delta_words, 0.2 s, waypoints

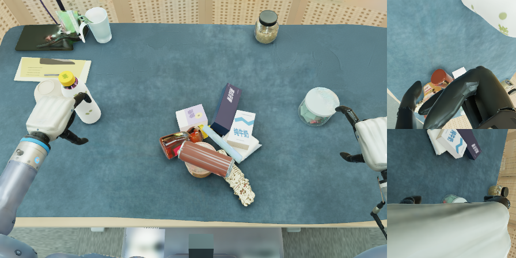R 334 655 312, -44 75 50, -19 -62 76, 100, tips -17 69 140, -21 155 141, -35 75 101, -46 77 80, -64 76 77. L -288 678 362, 47 84 26, 5 -32 94, 88, tips 5 71 142, 15 150 146, 28 73 101, 37 82 77, 52 86 66. Camera 872, -2 90 44, 100 2 0

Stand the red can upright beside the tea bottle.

L right 35 up 5 away 11 tipnear 3 cw 4 tipleft 3 close 3
